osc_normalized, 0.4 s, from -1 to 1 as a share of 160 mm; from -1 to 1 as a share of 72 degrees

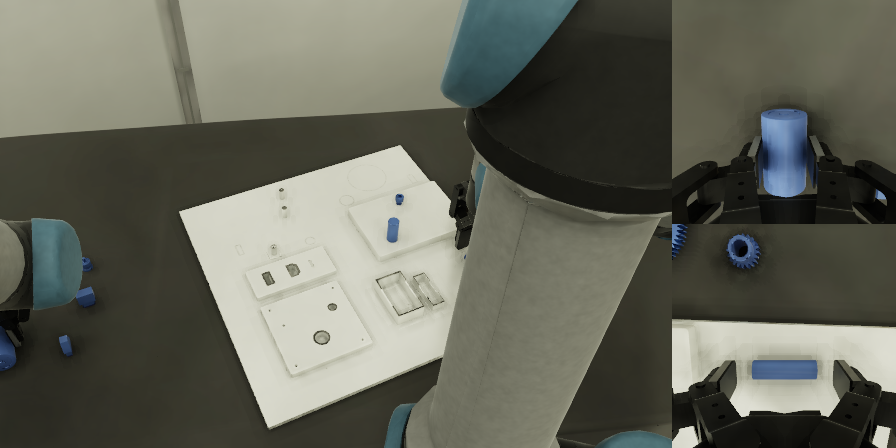R 398 -278 28, 0 1 -100, -96 -30 0, 72. L 377 352 30, 0 0 -100, 26 -97 1, 31. Camera -127 22 700, 68 -13 -72, -17 -98 1

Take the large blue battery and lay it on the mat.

[0.001, 0.000, -0.001, -0.001, -0.001, 0.000, -0.19, -0.001, 0.004, 0.002, 0.000, 0.000, -0.004, -0.08]
